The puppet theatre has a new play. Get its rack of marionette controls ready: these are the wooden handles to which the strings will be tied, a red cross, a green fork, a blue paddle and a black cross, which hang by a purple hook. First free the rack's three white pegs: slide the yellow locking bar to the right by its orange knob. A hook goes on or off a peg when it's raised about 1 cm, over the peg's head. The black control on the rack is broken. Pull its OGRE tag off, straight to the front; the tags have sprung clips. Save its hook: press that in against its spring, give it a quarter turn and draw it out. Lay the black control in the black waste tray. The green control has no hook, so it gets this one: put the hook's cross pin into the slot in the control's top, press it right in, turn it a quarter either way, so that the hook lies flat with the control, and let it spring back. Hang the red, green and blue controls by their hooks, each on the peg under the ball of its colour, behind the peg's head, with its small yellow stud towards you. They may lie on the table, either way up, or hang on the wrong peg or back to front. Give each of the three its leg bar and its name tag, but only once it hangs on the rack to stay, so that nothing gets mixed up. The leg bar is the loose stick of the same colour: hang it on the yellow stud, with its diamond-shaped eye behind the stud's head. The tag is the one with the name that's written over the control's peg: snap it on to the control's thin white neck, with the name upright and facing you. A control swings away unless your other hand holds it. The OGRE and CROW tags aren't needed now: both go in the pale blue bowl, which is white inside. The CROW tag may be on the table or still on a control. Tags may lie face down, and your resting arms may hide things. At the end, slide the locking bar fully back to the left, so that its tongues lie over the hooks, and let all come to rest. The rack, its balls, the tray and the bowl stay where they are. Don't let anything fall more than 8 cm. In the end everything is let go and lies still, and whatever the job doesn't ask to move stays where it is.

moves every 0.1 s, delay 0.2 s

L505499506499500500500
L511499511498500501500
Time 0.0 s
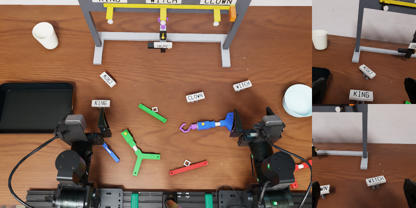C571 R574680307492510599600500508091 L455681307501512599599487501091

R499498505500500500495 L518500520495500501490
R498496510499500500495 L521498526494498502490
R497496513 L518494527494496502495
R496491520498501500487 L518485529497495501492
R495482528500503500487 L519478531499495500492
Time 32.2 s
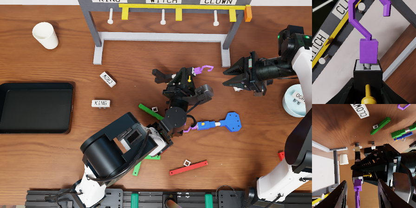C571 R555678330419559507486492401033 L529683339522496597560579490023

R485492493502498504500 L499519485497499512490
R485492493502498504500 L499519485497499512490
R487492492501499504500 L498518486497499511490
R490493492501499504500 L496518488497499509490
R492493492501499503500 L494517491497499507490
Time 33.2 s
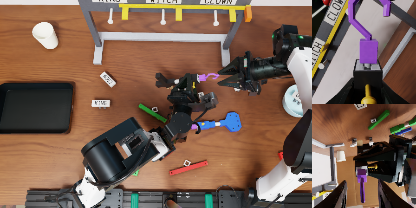C571 R551677329417556505488492401033 L531686334523500597549586489023

R498498498 L499503498
L500502499
hold
hold
hold
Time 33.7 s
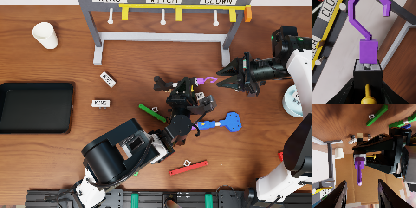C571 R550676328416554506488492401033 L530688334522502597547587488023

R497503501501500501500
R494504502
R486507502500500504500
R482508503500500505500
R485506501498501505500
R487505500497501504500
R488504501498501503500
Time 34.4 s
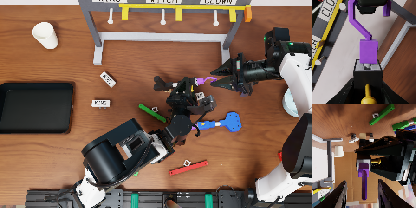C571 R545679329414551507490496401033 L530688334522502597547587488023

R488504500499501503500
R490503499498501502500
R492502499497501501500
R493502500
R493503501
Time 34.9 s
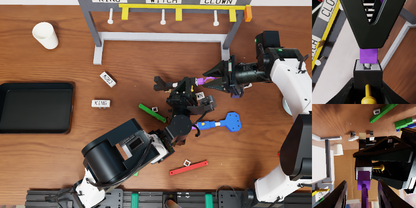C571 R540681330413549507489495401033 L530688334522502597547587488023

R493504500
R493503500
R496502499
hold
hold
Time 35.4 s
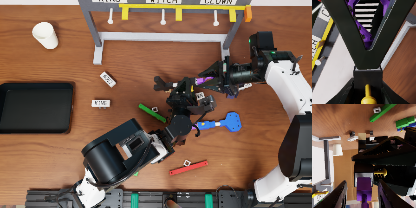C571 R537683330413548507489494401033 L530688334522502597547587488023

hold
hold
R501500501500500500474
R501501501500500500474
R501501501500500500489
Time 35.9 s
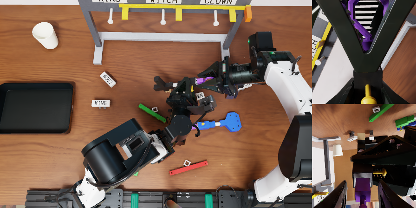C571 R537683330413548507489493401018 L530688334522502597547587488023

R501501501501500500494
R501501501501500500494
R501501501500501500494
hold
hold
hold
